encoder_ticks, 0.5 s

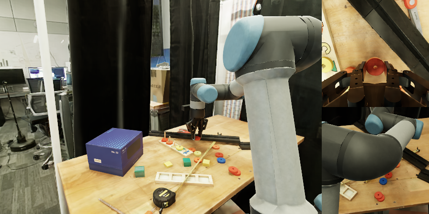R joints -217 -69 95 -116 -90 -23, 560 -260 57, 0 0 -100, -25 -97 0, 33. Camera 52 474 444, 71 -66 -25, -69 -73 -3
-426,1263,3132,729,1025,1785,33

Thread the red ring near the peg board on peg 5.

-313,1293,3091,580,1054,1902,17
